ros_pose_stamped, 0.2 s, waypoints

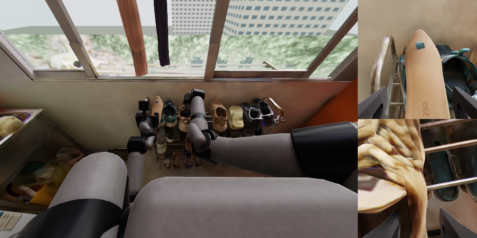R 625 -34 84, 40 -5 -92, -15 -99 -1, 37. L 528 213 191, 97 1 -23, 0 -100 -1, 61. Base. Camera 66 59 621, 69 0 -72, 0 -100 1
right_pose: {position: {x: 0.6254, y: -0.0343, z: 0.0842}, orientation: {x: 0.976, y: -0.074, z: 0.205, w: 0.010}}
right_gripper: {position: 0.0367}
left_pose: {position: {x: 0.5276, y: 0.2127, z: 0.1911}, orientation: {x: -0.783, y: 0.000, z: -0.621, w: 0.004}}
left_gripper: {position: 0.0607}
base: {forward: 0.0000, left: 0.0000, turn_left: 0.000}

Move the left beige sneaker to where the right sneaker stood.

right_pose: {position: {x: 0.6309, y: -0.0333, z: 0.0756}, orientation: {x: 0.975, y: -0.073, z: 0.208, w: 0.010}}
right_gripper: {position: 0.0346}
left_pose: {position: {x: 0.5277, y: 0.2128, z: 0.1909}, orientation: {x: -0.783, y: 0.001, z: -0.622, w: 0.004}}
left_gripper: {position: 0.0605}
